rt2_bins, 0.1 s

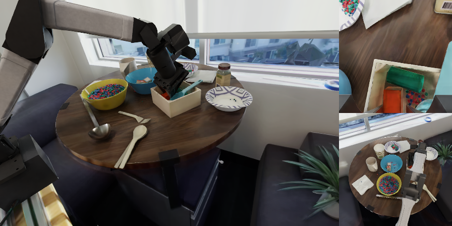R 500 -176 30, 50 14 -85, -6 -98 -19, 38. Camera 137 -587 335, 54 62 -58, 70 -70 -10

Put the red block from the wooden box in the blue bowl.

0 128 127 128 128 128 128 126
